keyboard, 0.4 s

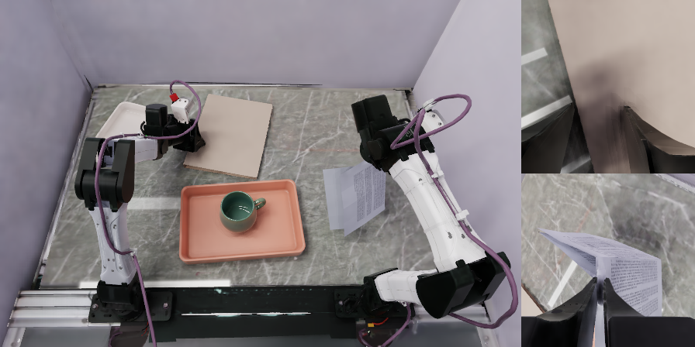R 306 681 486, 55 62 56, 54 24 -81, 8. L -191 935 702, 50 56 67, 87 -26 -43, 53. Camera 966, 2 85 52, 100 -2 0

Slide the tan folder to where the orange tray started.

R> d28 r11 w31 k1 q8 l1 x8 L> d26 f1 s6 q3
